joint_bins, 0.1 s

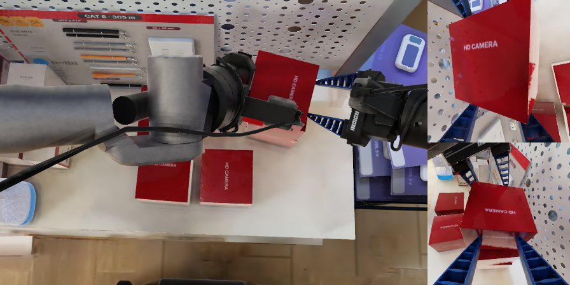R joints -30 -78 23 -99 53 -53 14, 425 -177 259, 29 79 -54, 96 -23 17, 51. L joints -110 46 -91 -103 -100 -47 -75, 447 -55 254, 40 -38 -84, -85 19 -49, 51. Camera 198 -8 994, 19 1 -98, 4 -100 0

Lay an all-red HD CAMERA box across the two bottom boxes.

127 126 130 122 132 132 134 126 130 134 128 121 124 131 124 126
